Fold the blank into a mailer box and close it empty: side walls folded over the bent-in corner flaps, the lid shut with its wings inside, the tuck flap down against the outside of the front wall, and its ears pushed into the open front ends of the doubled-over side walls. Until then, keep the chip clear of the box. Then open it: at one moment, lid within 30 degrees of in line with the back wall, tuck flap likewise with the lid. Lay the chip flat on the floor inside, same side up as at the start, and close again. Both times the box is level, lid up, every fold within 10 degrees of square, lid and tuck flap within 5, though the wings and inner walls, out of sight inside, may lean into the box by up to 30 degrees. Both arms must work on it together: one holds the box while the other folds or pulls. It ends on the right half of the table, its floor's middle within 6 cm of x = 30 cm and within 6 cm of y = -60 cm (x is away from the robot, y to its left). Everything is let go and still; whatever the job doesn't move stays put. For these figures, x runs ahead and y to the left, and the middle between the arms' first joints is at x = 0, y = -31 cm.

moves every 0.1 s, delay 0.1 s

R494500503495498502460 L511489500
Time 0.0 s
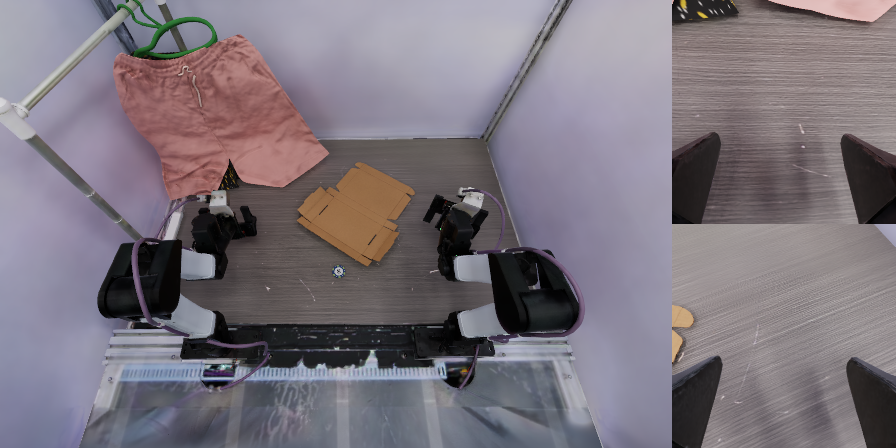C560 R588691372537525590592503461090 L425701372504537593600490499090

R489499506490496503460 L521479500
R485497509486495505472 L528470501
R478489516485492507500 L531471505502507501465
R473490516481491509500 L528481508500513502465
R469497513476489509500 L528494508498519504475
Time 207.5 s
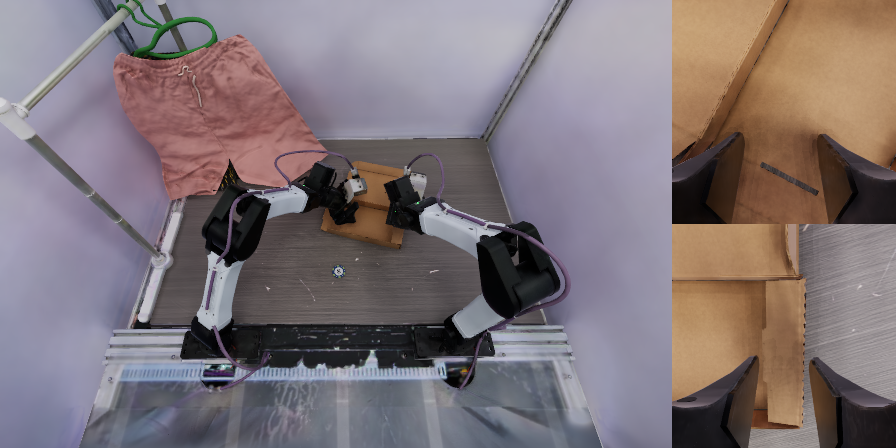C560 R550700367517577561597499474036 L514710380577561518523499403055

R509516497 L497513488493500502500
R509516496 L496513488493500502500
R510515496 L496513488493500502500
R510515495 L497513488493500502500
R509515497 L497513488493500502500
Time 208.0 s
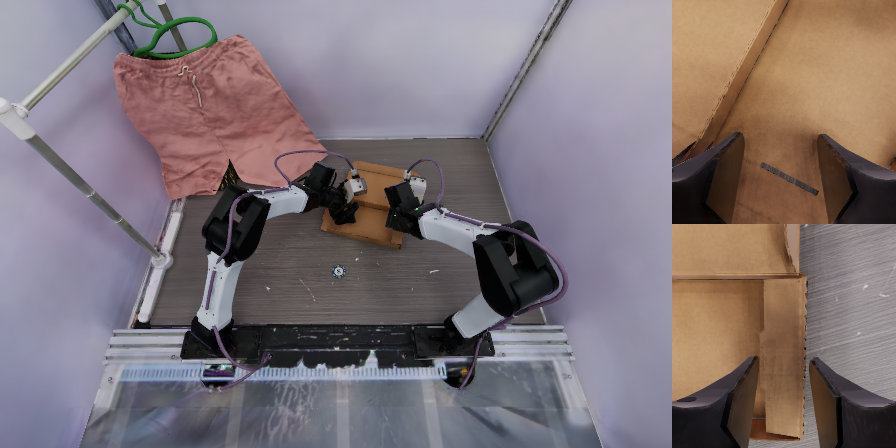C560 R550703367517576562597500474036 L514710380577561518523499403055

R509514496 L496513488493500502500
R509515495 L496513488493500502500
R510515494498500498500 L496513488493500502500
R510515494 L497513488493500502500
R510513494497500498500 L497513488493500502500
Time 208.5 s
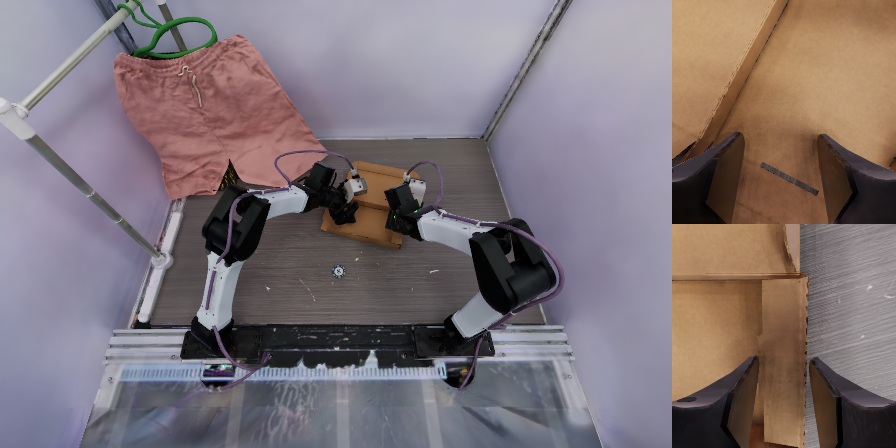C560 R550706367517576563597500474036 L514710380577561518523499403055

R510511493497500498500 L496513488493500502500
R509509494497500498484 L496513488493500502500
R509508494498500498484 L496513488493500502500
R509508494498500498488 L496513488493500502500
R506508494 L497513488493500502500
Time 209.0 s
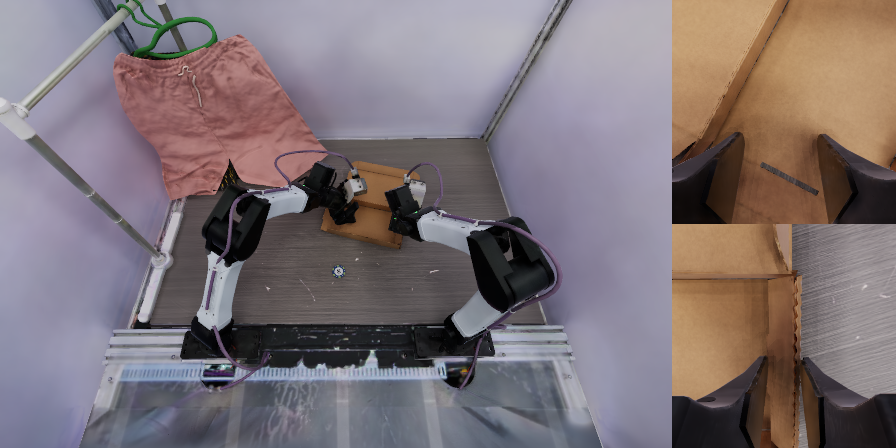C560 R552707367519576562596498474020 L514710380577561518523499403055

R504506495 L496513488493500502500
R503504496 L496513488493500502500
R501502498 L496513488493500502500
L497513488493500502500
L496513488493500502500
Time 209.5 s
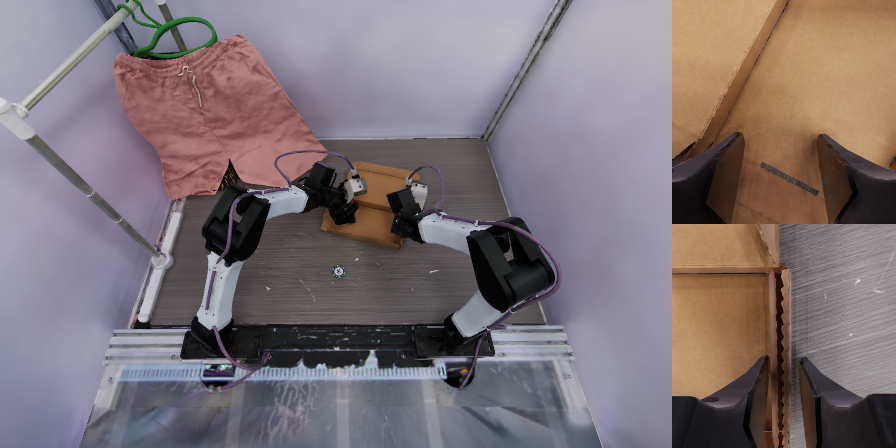C560 R553709366519577561596497474020 L514710380577561518523499403055

R499500500500500501491 L496513488493500502500
R499499500500500500491 L496513488493500502500
R499499500500500500493 L497513488493500502500
L497513488493500502500
L496513488493500502500
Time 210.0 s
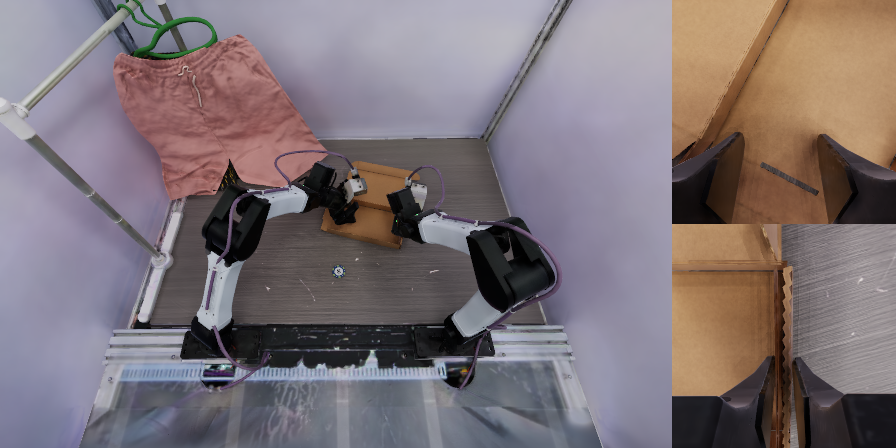C560 R553709366519577561597497474011 L514710380577561518523499403055

L496513488493500502500
L497513488493500502500
L497513488493500502500
L496513488493500502500
L496513488493500502500
L497513488493500502500
L497513488493500502500
L496513488493500502500
L496513488493500502500
L496513488493500502500
L497513488493500502500
L497513488493500502500
L496513488493500502500
L496513488493500502500
L497513488493500502500
L496513488493500502500
L496513488493500502500
L496513488493500502500
L497513488493500502500
L497513488493500502500
L496513488493500502500
L497513488493500502500
L496513488493500502500
L496513488493500502500
L496513488493500502500
L497513488493500502500
L496513488493500502500
L496513488493500502500
L496513488493500502500
L497513488493500502500
L496513488493500502500
L496513488493500502500
L496513488493500502500
L496513488493500502500
L496513488493500502500
L497513488493500502500
L497513488493500502500
L496513488493500502500
L496513488493500502500
L496513488493500502500
L497513488493500502500
L497513488493500502500
L496513488493500502500
L496513488493500502500
L496513488493500502500
L497513488493500502500
L496513488493500502500
L496513488493500502500
L496513488493500502500
R500500500500500500495 L497513488493500502500
R500500500500500500495 L497513488493500502500
L496513488493500502500
L496513488493500502500
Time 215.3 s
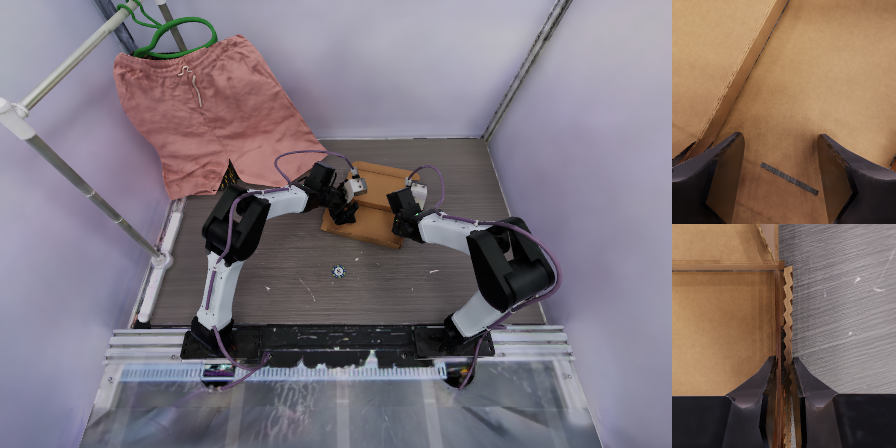C560 R553709365519577560596496474008 L514710380577561518523499403055

L496513488493500502500
L497513488493500502500
L496513488493500502500
L496513488493500502500
L496513488493500502500
L497513488493500502500
L496513488493500502500
L496513488493500502500
L496513488493500502500
L497513488493500502500
L497513488493500502500
L496513488493500502500
L496513488493500502500
L496509487493500503500
L495506486492500503500
L495502486492500503500
L494498485491500504500
L494487484491500504500
L494477484491500504500
L496466486492501503500
R499500501 L498454488495501501500
R498500501500497501500 L492453495500503497460
R498499502500495501500 L487452502505504494460
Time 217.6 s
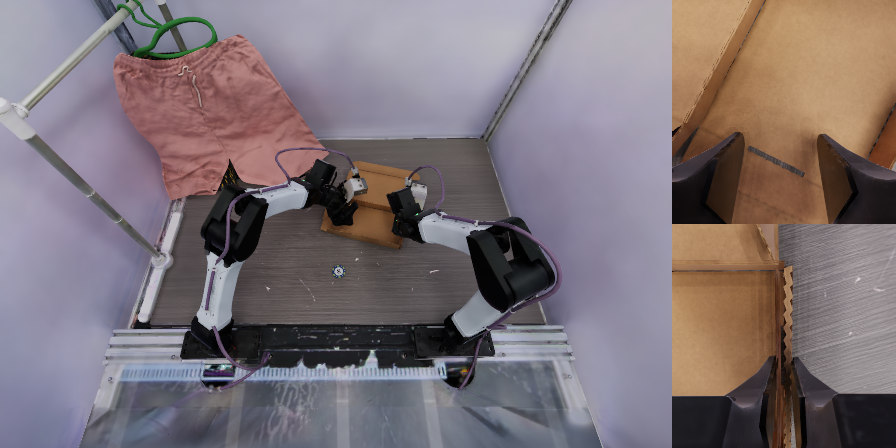C560 R553709365519577560597496474008 L510709375572569511524490403044

R497499502500492501500 L481453510509505491460
R497499501500489500500 L478451515511505489484
R498500500500488500500 L478450518513506487490
R499500499501488499500 L483449516513506486500
R501501498501489499500 L491449513513507486500
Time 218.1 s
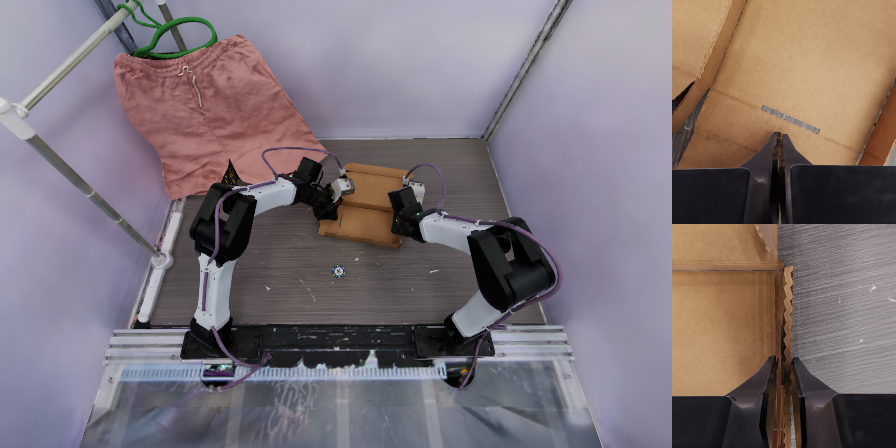C560 R551708367511578562599499484008 L498710376570570510524490403000

R502502496500491498500 L497450511513507487500
R504505493499493498500 L500450512513507487500
R504506492498494498500 L502451511512506488500
R505506492499495498500 L502451512512505488500
R505506492499495498500 L501451512511505488500
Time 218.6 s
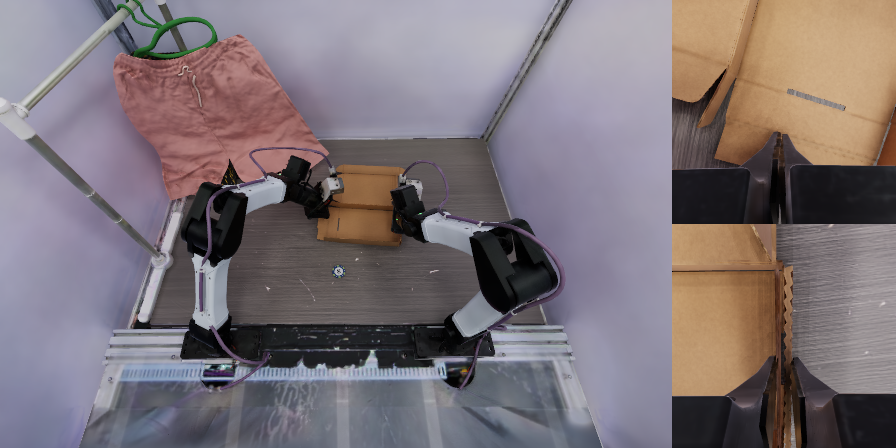C560 R550707368506577563600499491008 L493709377572569510521492403000

R505506492499495498500 L501452512511505488500
R505506493499496498500 L503452512511504488500
R505506493499494498500 L506452512511503488500
R505506492499493498500 L509452511511503488500
R506507492499493498500 L511452511511503488500
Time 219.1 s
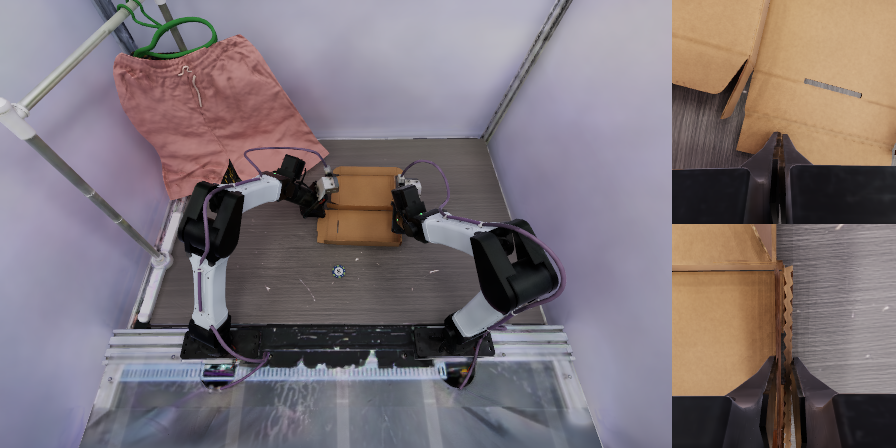C560 R550707368503577564600499496008 L490709377572569509521491403000

R505506492499493499500 L511452512511503488500
R505506493499495499500 L511452512511503488500
R505506492499497499500 L510454512511503489500
R505506492 L509463510509502491500
R506506492 L507477507506502494500
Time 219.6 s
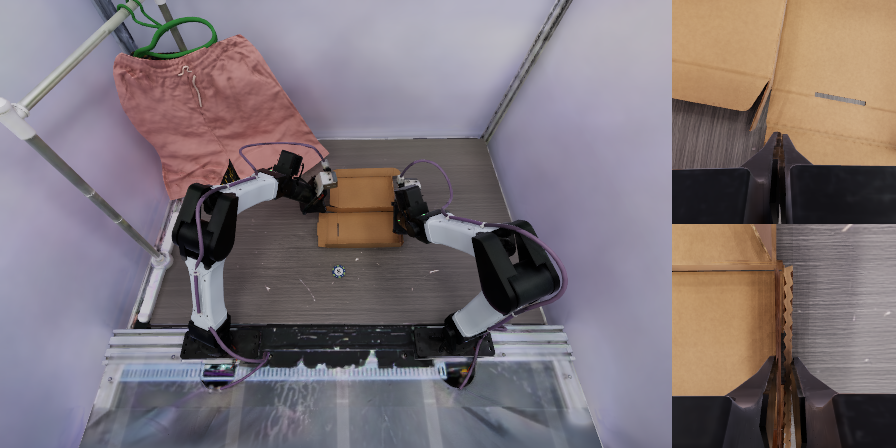C560 R550708367500577563600499501008 L492699379577562513519497402000

R505505494 L504491504503501498500
R503502497 L502500502
L500502502
L500502502
L500502502
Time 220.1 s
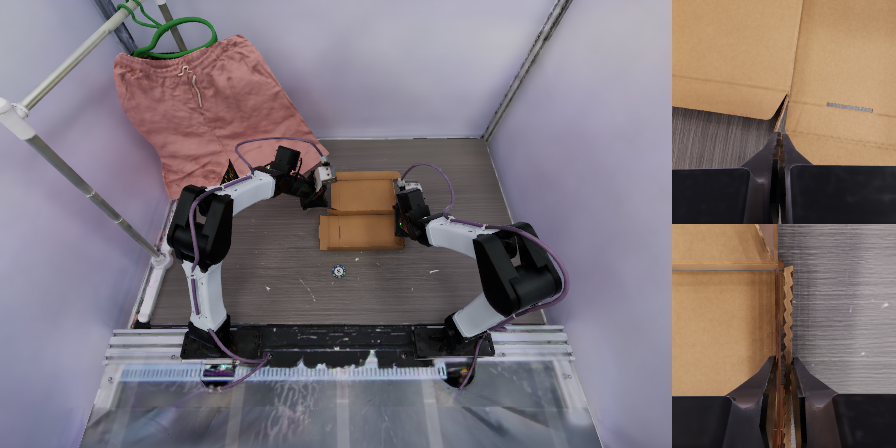C560 R551709366500578563600498502008 L493696380579559514518499402000

L500502502
L500503501
L499504500
L499505499
L499505500
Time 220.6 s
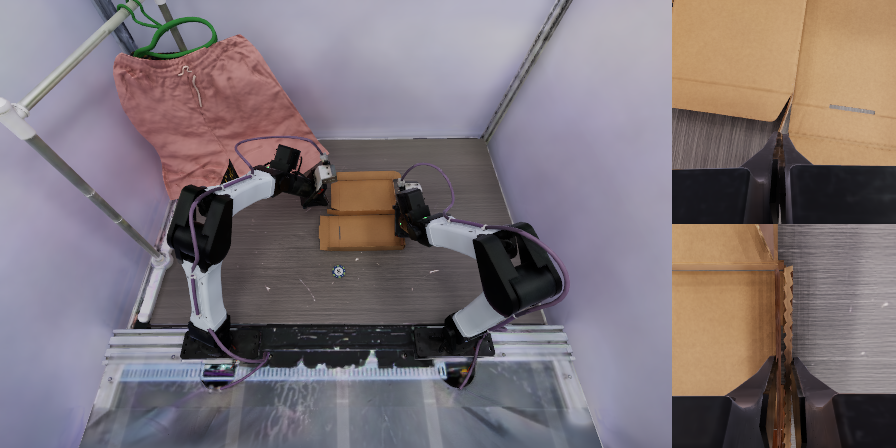C560 R551709366500578563600498502008 L493696381579559514518500402000

L499505500
L498505500
L498505500
L499504499
L499504499
L499503499
L499502499
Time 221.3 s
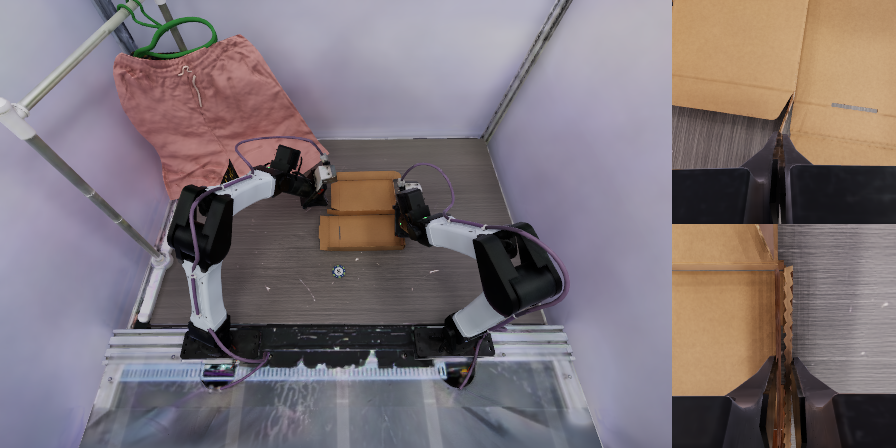C560 R551709366500578563600498502008 L493697381579560515518500402000

hold
hold
hold
L502507509
L505515518501500499500
L505523518
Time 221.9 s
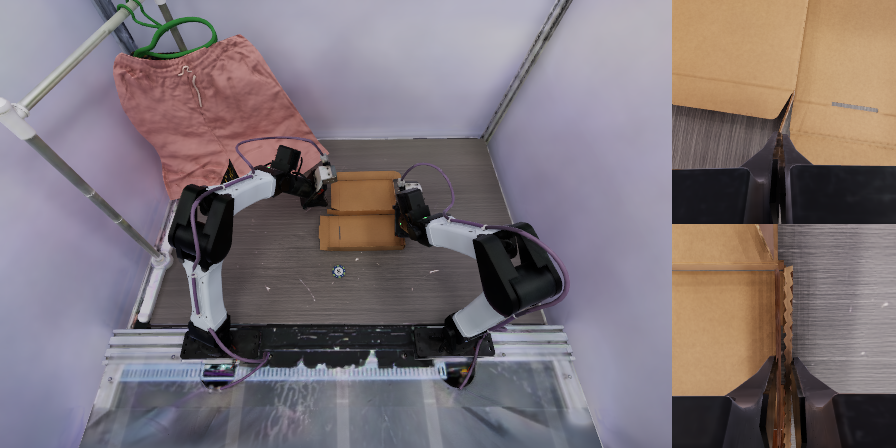C560 R551709366500578563600498502008 L494698382579560514518499402000

L504527511
L502520505
L502513504503500498500
L503508499503500498500
L503509493
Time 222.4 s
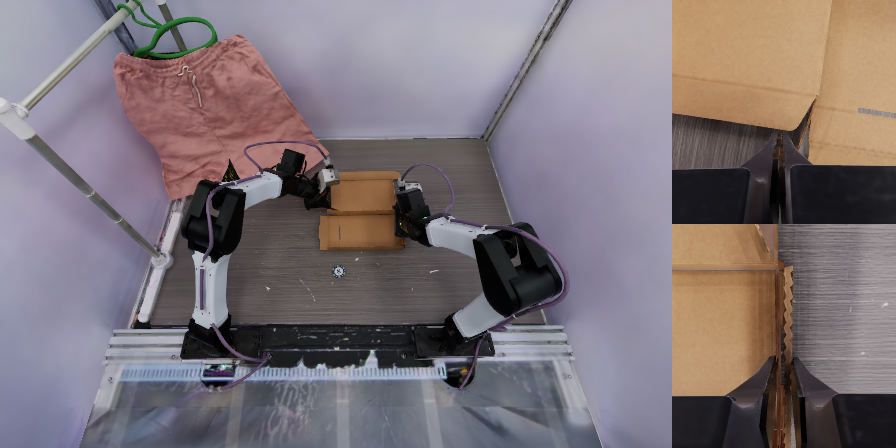C560 R551709366500578563600498502008 L495705385579560514518500402000

L502509484
L499505480
L503500477
L507492476502499498500
L513488476
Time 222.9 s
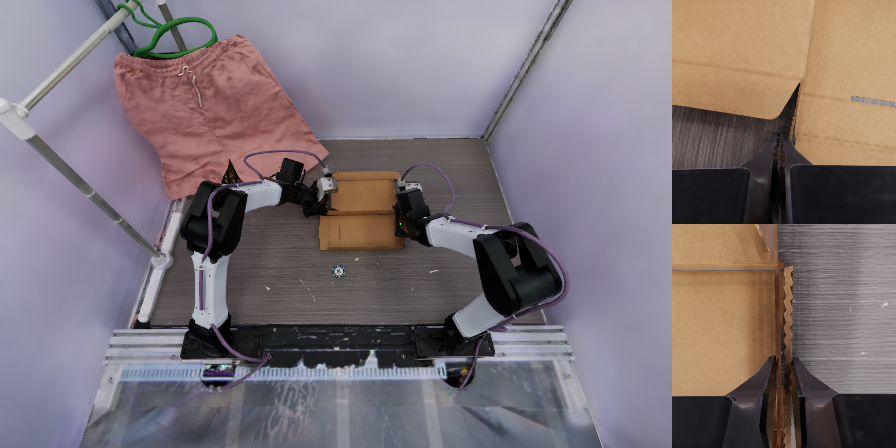C560 R551709366500578563600498502008 L494710379578561513518498402000

L516489478
L518489481
L520489480
L520490480498502497500
R498500501 L521490479497503497500
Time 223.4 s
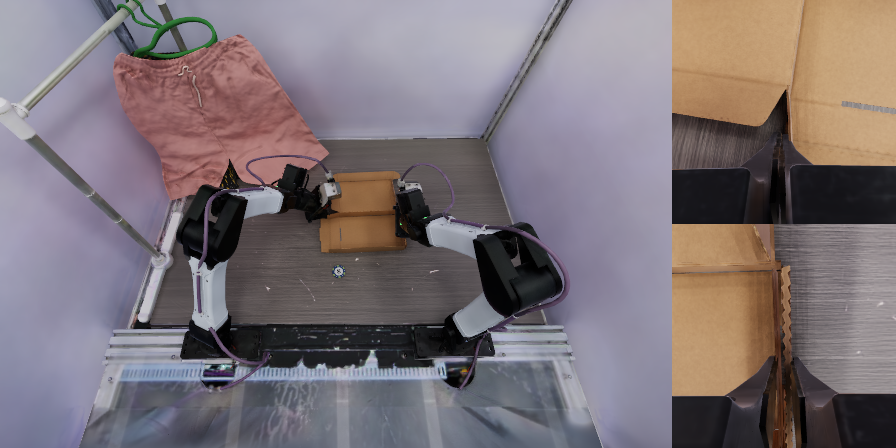C560 R552709366502578563600496502008 L495710378576562519522503402000

R498500501 L519491478497503496500
R497500501 L519491478496504496500
R498500501 L514491482497503496500
L507491488498502496500
L496489486499501496500
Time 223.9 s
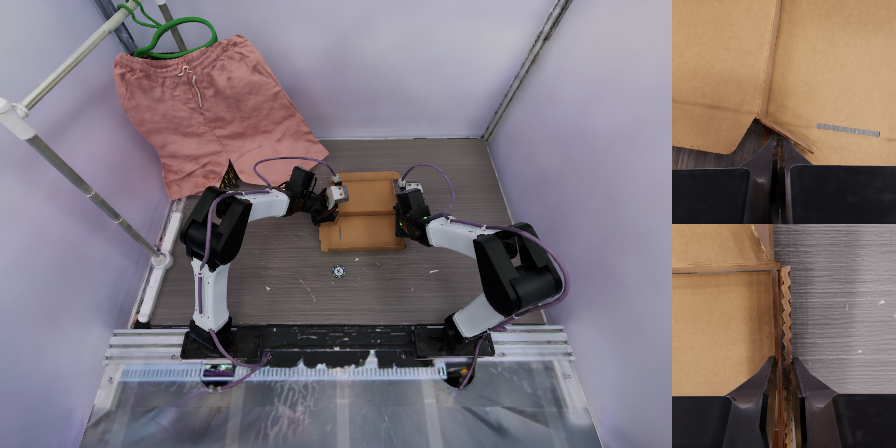C560 R551709366501578563600498501008 L500710374577562516519501402000

L488488482500502496500
L482487469500501496500
L481485459500501496500
L482485461501500496500
L488484461502500495500
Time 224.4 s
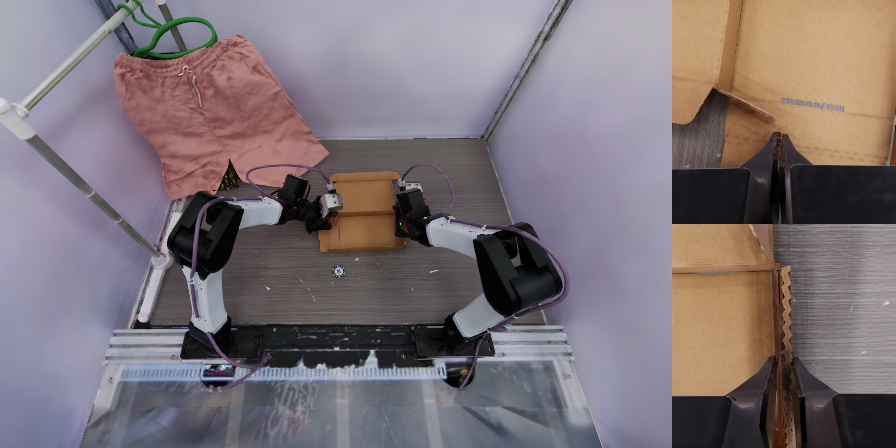C560 R551709366500578563600499501008 L494709363576563514519499402000

L492486461503500495500
L494488462502500495500
L499489462502499496500
L504491462502500496500
L511494469502500497500
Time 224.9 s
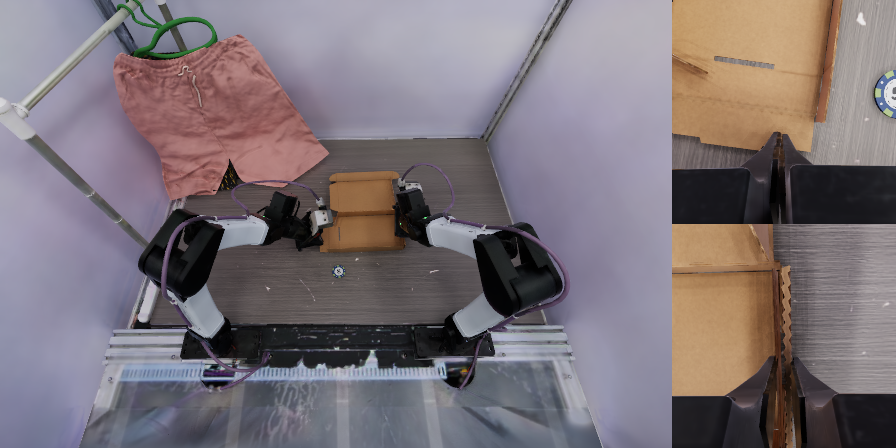C560 R551708366500578563600499502008 L490708349577562514519499402000

L514496478502500497500
L515496494502499497500
L513497501501499498500
L508498509
L506499515
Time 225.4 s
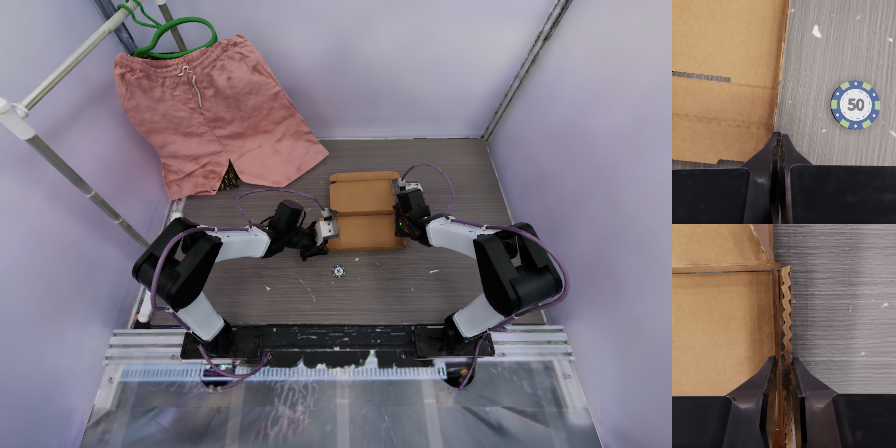C560 R551708366500578563600498502008 L494708344578561513517499402000

L508497520
L508497521
L509497518
L510498516
L510498511
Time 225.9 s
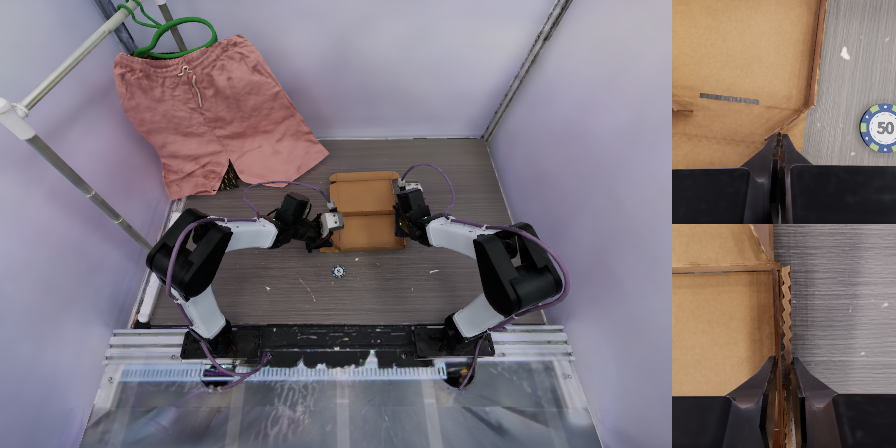C560 R551708366500578563600498502008 L498708352578561514518500402000

L510498508
L509498505
L508499503
L507499502
L506499500
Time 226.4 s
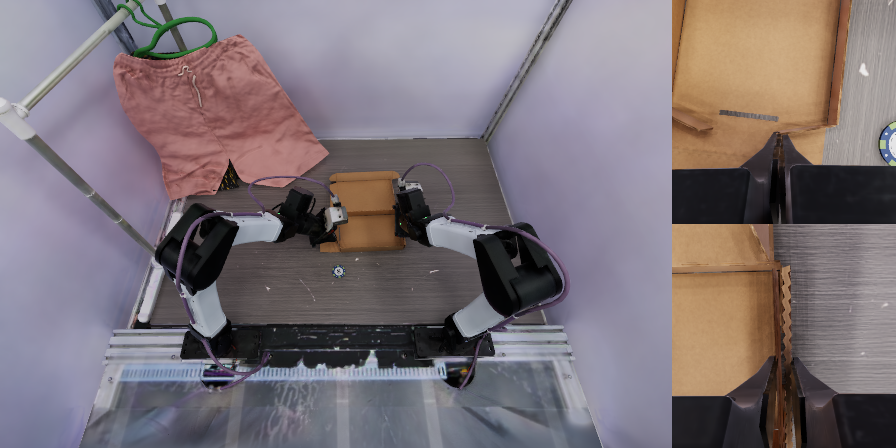C560 R551708366500578563600498502008 L500708355578561514518500402000

L505499497
L505499496
L496498497498501500500
L487496498
L479485504497501500500
